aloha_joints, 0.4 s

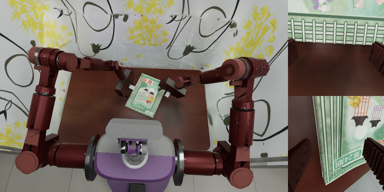R joints 38 95 -62 -100 -3 -8 39, 457 -146 63, 15 41 -90, 31 84 44, 58. L joints 152 -99 -101 -80 -12 -35 -72, 453 82 45, -8 -21 -97, -94 35 0, 78. Camera -33 -27 1157, 38 1 -92, 5 -100 1
[2.644, -1.732, -1.759, -1.405, -0.202, -0.607, -1.264, 0.85, 0.658, 1.655, -1.080, -1.752, -0.048, -0.132, 0.688, 0.63]

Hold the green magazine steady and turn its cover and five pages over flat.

[2.656, -1.733, -1.758, -1.399, -0.201, -0.601, -1.263, 0.79, 0.634, 1.628, -1.093, -1.777, -0.062, -0.096, 0.664, 0.49]
